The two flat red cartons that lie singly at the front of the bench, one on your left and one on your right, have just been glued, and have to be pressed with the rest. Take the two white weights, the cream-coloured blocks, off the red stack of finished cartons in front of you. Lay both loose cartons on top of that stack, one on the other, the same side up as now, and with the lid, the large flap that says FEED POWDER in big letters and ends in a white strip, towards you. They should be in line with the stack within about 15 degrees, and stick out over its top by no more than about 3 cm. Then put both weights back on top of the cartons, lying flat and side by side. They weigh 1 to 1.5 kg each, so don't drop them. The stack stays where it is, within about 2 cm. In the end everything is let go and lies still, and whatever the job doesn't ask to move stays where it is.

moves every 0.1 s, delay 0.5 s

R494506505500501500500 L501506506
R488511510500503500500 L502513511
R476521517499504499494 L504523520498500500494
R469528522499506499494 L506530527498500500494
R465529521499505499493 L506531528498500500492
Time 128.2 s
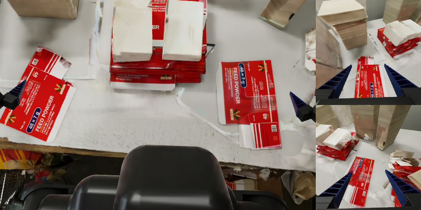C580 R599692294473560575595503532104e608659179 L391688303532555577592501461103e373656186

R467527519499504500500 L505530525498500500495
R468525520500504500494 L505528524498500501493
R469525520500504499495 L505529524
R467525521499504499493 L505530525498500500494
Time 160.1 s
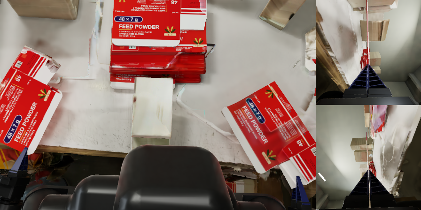C580 R602722230504504600500600496005e557675147 L391722253519504598501400504003e417681155

R486465521500495499496 L526471549500532501498
R485471522499494499496 L534477554499529501498
R484481521499494500496 L542486554499523501498
R486488520500495500496 L546492554500517502498
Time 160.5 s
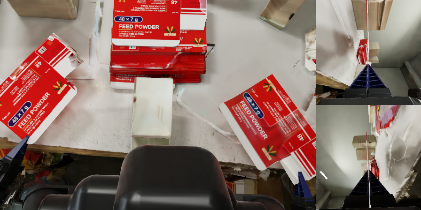C580 R599712235499503600500600497005e556670145 L396713264549503587501400503003e399678165

R487495519500496500496e504507502 L549500551499512502498e494514555
R487499519500496500496e505510504 L550502551499510502498
R488499519500496500496 L552502550499509501498
R487500519500495500496 L551502550499509501498
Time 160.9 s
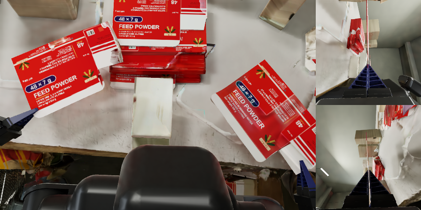C580 R594699244491504600501600497005e555665143 L409701283581504558503400503003e378677190

R487501519500495500496 L551503551500509502498
R487501519500495501496 L551503552500509502498
R488501517500496501496 L542504543499507501498
R489501516500496500496e508510506 L533505535499505501498
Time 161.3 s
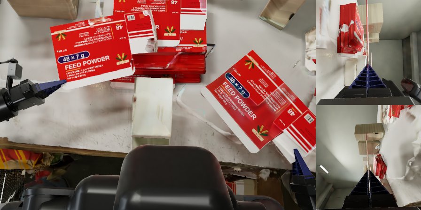C580 R589696252485504599501600496005e558666144 L430701304590507543506400503003e376682214

R488501517500496500496 L522512526498503502498
R488499520500496500496 L517516521499502502498
R485500523500495501496 L510522516
R483500524500494501496 L506524513499500502498
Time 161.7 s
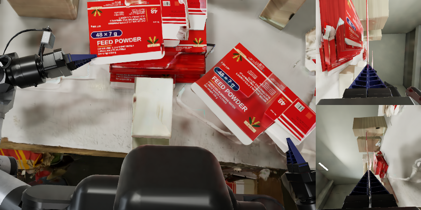C580 R584696259479504598501600497005e563667146 L451701323595508531508400502003e384686239

R482501525500493500496 L503521510497500505514
R481501526500493500496 L503516508497500506507
R480500529500493501496 L503507505497500510523
R479500530500493500496 L503503502495499513517
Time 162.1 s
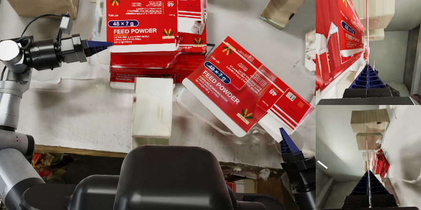C580 R580696267473504596502600497005e568671148 L461706332596510526510400502003e394686253

R478500532500492500496 L500501500495500518517
R476500533500491500496 L499509497494501523507
R480501531500493500496 L493507497496501519505
R482502527500494500496 L488505495497501513500
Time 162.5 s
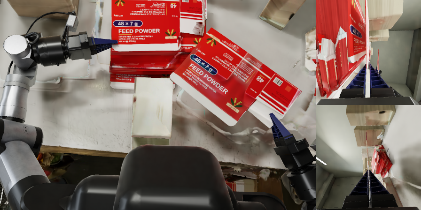C580 R573696277464504593502600497005e578674154 L463712336595517526517402505013e398684258

R484502525500494500496 L478505493497500508500
R485502525500494500496 L473502492499500504500
R488502521499495500496 L474502493499499502500
R489502518499496500496 L477503494499499502500
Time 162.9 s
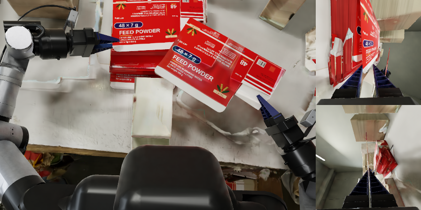C580 R565696289455504589502600497005e589677164 L463714337588540524539408512032e393678258

R495502510 L486502497
R499502504 L493503499
R501502501 L497502500
R500502501 L498502500
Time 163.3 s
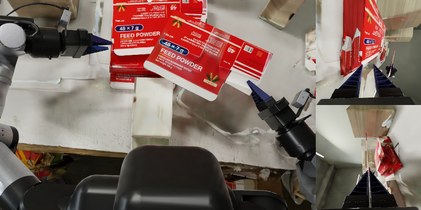C580 R558696300446503584502600498005e598681177 L455715334583551522550414513034e389673257

R501502501 L498502500
R501502501 L498502500
L498501500
hold
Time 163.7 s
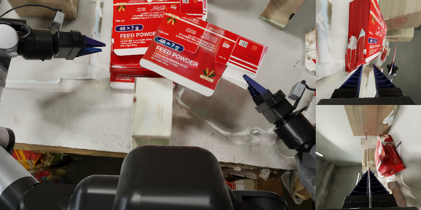C580 R556696304444504583503600497005e600681182 L451715333582552522551415513034e387672256

hold
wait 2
R495501507500499500496 L500499498
R491501514500497500496 L500497496501501501500
R480502529499493499496 L500493492503502501509
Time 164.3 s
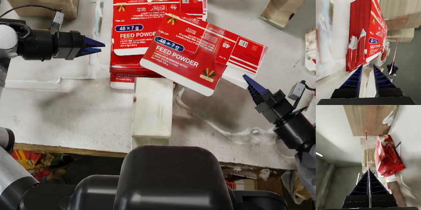C580 R556696304444504583503600497005e600681182 L451715333582553522551415514034e387672256

R472505541499490499496 L501491488504503501509
R467504548499488499496 L501490485504503501513
R467506549499487498496 L502489485504503501508
R467505550499487498496 L501489485504504501512
R467505551499488498496 L501489484504504501508
R470505546499489499496 L501490485504503501509
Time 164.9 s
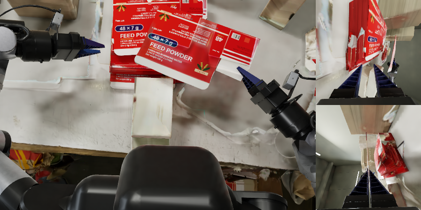C580 R551697313439505579503600496005e604682194 L450713330582553522552415511039e385671253

R473506541499490499496 L502491486504503501506
R481511532499494499496 L502493487504503501505
R486513524499496499496 L502493487504503501500
R491520517 L502494486504504501500
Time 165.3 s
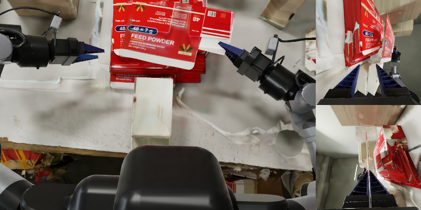C580 R538700333426508567506600495005e603685223 L450709325582553522554416504054e380669248

R492522515499499498496 L503494484504504502500
R495519510497500496514 L503495484504503502500
R495511507496500494507 L504495485504503501500
R496503504495500491522 L504496486504504501500
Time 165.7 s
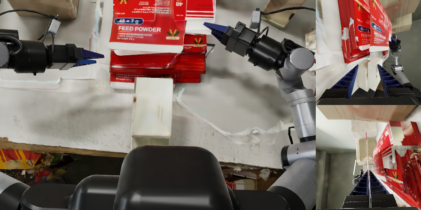C580 R529703348419510557508600494005e592685246 L450706319582553522555416497062e377666244

R496498502494500489516 L504496486504504501500
R497499499492499485515 L505496486504503501500
R498505497489499481506 L505497486504503501500
R499504498492498485500 L504497488503503501500
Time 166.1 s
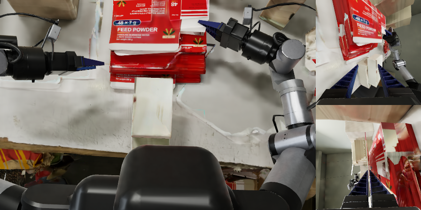C580 R527711353418514556511599492007e586685253 L451704314582554521556418490062e374664240

R498502498495498490500 L503498492
R500504498497499495500 L502498496
hold
R498501498
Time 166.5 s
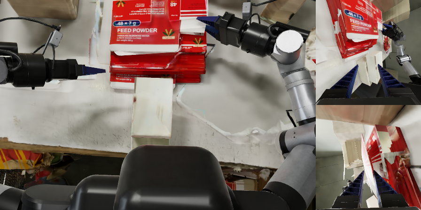C580 R527713354424537553530593478032e590676256 L452702308582553520557420482062e372661235

R498501498
R498501498
hold
hold
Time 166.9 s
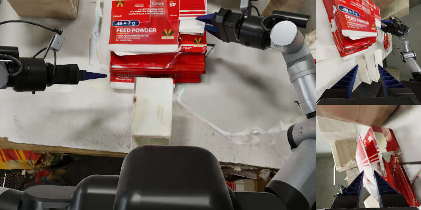C580 R527714354429550549541587472034e591669259 L453702305582554520557421479062e371660233

hold
R506500495499500499500 L501500498501501500500
R513500492 L502499495
R521500489499500498500 L504498493502502501500
R523500486 L504498491503502501500
R517496481501499498500 L506498490504502501500
R510496475502497497500 L507499489503502501500
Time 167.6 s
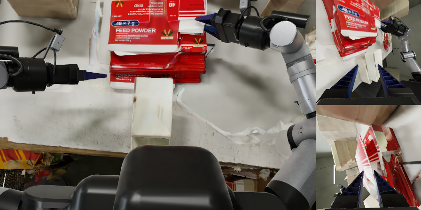C580 R526714354428550549541587472034e591669258 L453701305582554520557420479062e371660233

R494490463507491497508 L510498487503503501500
R484487453510487496508 L513498486504504502500
R476484443511483495510 L516498483505505502500
R475482438513482494507 L517497482505504502500
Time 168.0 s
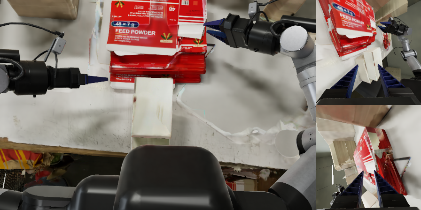C580 R534714348429552548544585471034e597667253 L455700302582553520557422475062e370659231

R474482436514482494509 L517497481505504502500
R473482435513481494506 L518497480506505502500
R473482436513481495509 L518497481506505502500
R474482437514481495507 L518497481505504502500
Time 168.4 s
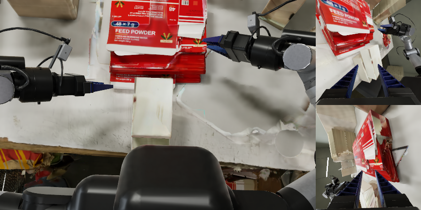C580 R530710332426552543552584486042e605664244 L459699296582554519557424469062e370657229

R476484441512483495509 L516497482505504502500
R478485445511485495505 L515497483504504501500
R484489461508489496500 L511498488503503501500
R489492474505493498500 L507499492502502501500
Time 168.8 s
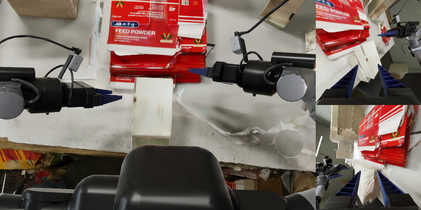C580 R519704306421552532559579516053e611657233 L466698289582554518556428460062e369654227

R495495490503497499500 L503500496
R499498497
hold
hold
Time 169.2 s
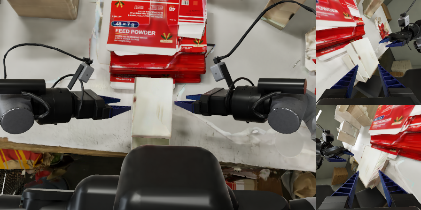C580 R509698284419554522558570542062e614649227 L472697282582554518555431453062e368651226

hold
R497506499501502499500 L503507500501500502500
R494514497501503498500 L506515498501500503500
R491522494500502497500 L508522496500500503500
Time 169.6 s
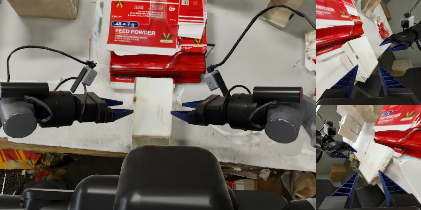C580 R507696279419555520557567547062e614647227 L474696280582554517555432451062e368650226

R490526494500502497500 L508527496
R492527496 L508527497
R494527497 L506527497
R494518500 L506518500
R493509500 L508508500
R493498501 L507497501
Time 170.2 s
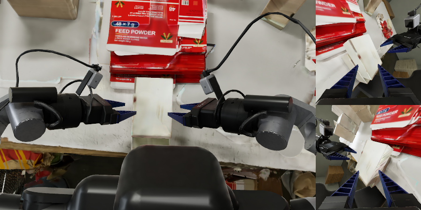C580 R505702279422557524561565545062e614648228 L475702280580557519558435451062e369650228

R495493501 L506492500
R495490500 L505491499
R495491500501500502500 L504492500
R494491500 L505492500501501499500
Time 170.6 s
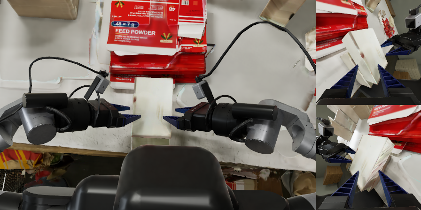C580 R502712278422558524562564545062e612656230 L478712279580557518558435451062e370658230

R493489500501499503500 L506491500
R492487500501499503500 L507489499502501497500
R491485500502499504500 L508487499502501497500
R492482500502499504500 L508483498501500497500
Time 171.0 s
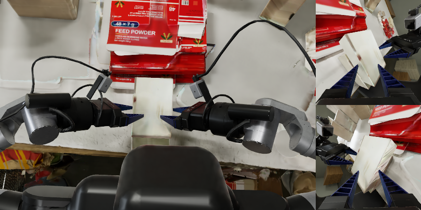C580 R500710278423559524563564544063e612657232 L480710279580558518558435452063e370659231

R493478499501499503500 L507479497501501497500
R493482499501499503500 L507483498501501497500
R493488499502499503500 L507490498501501497500
R493491498502499503500 L507493497
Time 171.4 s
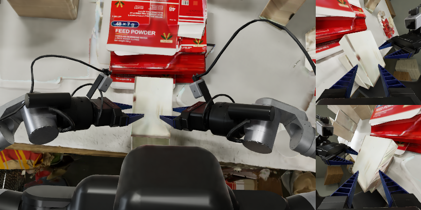C580 R500709278422558524562564544065e612657232 L480709280579558519559436451065e370658232

R492491499501499503500 L507493498
R492491500501499503500 L507493498
R493491500501500503500 L507493498
R493491500501500504500 L507492498
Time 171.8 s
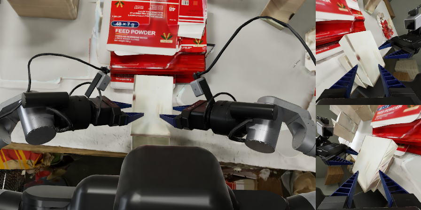C580 R500705278422558524562565544065e612655232 L480705280579558519559435451066e370655232

R493491500502499503500 L507492498
R493491500501499503500 L507493498
R493490500501499503500 L507493498
R493486502501500503500 L507488500
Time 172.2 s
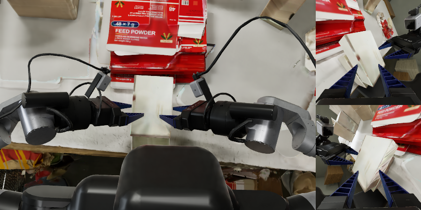C580 R500705278422558524562564545065e612655232 L480705279579558519558436451066e370655232

R493482504502500503500 L508483501
R491472511502499503500 L506474510
R488465517502499502500 L504467517501500498500
R482470534503501502500 L500472533503500499500
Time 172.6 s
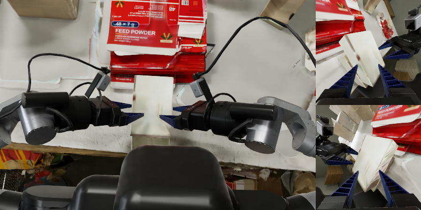C580 R500705278422558524562564545065e612655232 L480705280579558519558436451066e370655232

R478479543502501501500 L497481542502500500500
R476486547502501501500 L496488546
R475489547502502501500 L496489546501500499500
R474490546501502501500 L496491546501500499508
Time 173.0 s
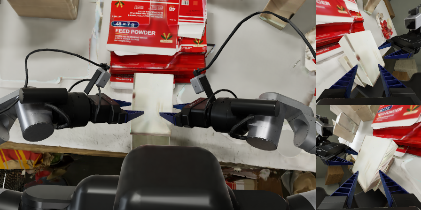C580 R500700280423559524563564544065e611654235 L480700282579558518559435451066e371655234

R474490545501501501500 L497491546501501499500
R474490545502501501500 L497491546501500498500
R474490545502501501500 L498490546501500498500
R473489545501501501500 L499490546501501499500
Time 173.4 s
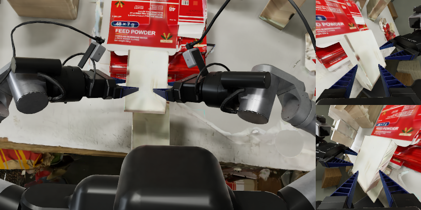C580 R495696298426561527566561543065e603659248 L475697299577561520562439451066e375658243

R473489545501501500500 L499490546501501499500
R473489545502501500500 L500491546501501499500
R472490545502502501500 L500491546501501499500
R474493539 L503494540
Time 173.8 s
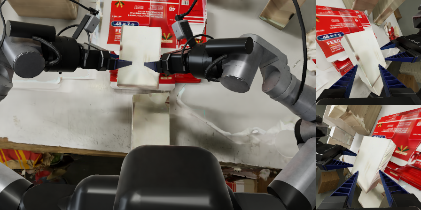C580 R490696314428563529569559541065e592662260 L471697316574563521564441451067e381662252

R476496534501500501500 L505496535501501498500
R481501520 L510502522
R484503509500500503500 L513505511501502497500
R488504502500499503500 L514506503501502497500
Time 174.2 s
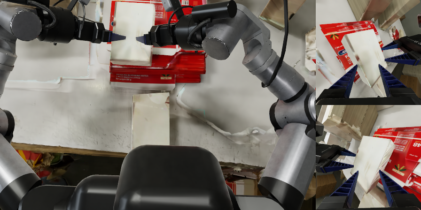C580 R483697336432566532573556539065e576661271 L465697338572566522567444451067e392662265

R489502499501499503500 L513503500500502498500
R493500499 L509501499
R497500499501499502500 L504501499500502499500
R500499500500500501500 L501501499500500500500
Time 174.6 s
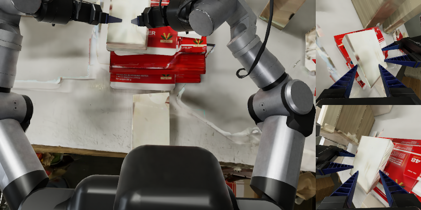C580 R480699348434568534575554538065e564660276 L462699350570567524568445452068e402660273

R503501501500501500500 L498503499
R502501501 L498503499
R502502501 L499502500
hold
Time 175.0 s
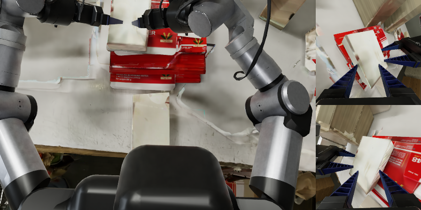C580 R480704349434568534575554538065e563662276 L462704351570567523568445452067e404661273

hold
L502500499
L502500499
hold
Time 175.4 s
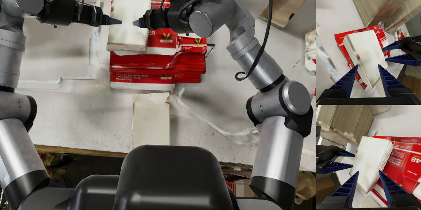C580 R481704349434567534575554538063e564662275 L462704351570567524568445451065e404661273

hold
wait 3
R504495500 L496495500
R508490499 L492491500
R511477494500499501500 L489477497
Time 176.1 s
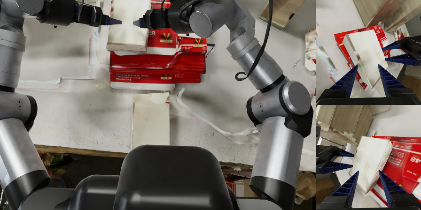C580 R481704349434567534575554537063e564662275 L462704351570567523568445451065e404661273

R512466490 L490467493500500499500
R513475476500497504500 L500475477501501496500
R512489462500495506500 L508492462500501495500
R516503449498493507500 L512506447499503495500
R516502443499493508500 L516504442499503493500
R519503438499493508500 L516506435499503492500
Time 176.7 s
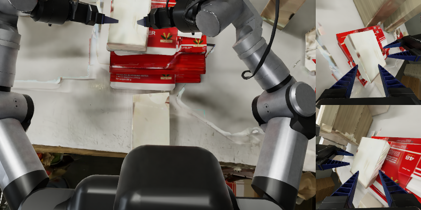C580 R484701348434568534575554537063e567661275 L460701350570567522568445452065e403659273

R519504433499492508500 L517507431499503492500
R519509433500493507500 L516512429498503494500
R519514433499495506500 L514516430499502495500e479510448
R517521433499497503500 L511523431e483508446
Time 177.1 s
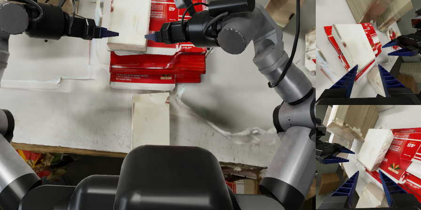C580 R491695332427562529568561542063e583664266 L462695334576561521562439451065e389662261

R516526435 L508528433
R514527438 L506528438
R513526443e517499445 L505527442
R509518460e510499460 L503519458
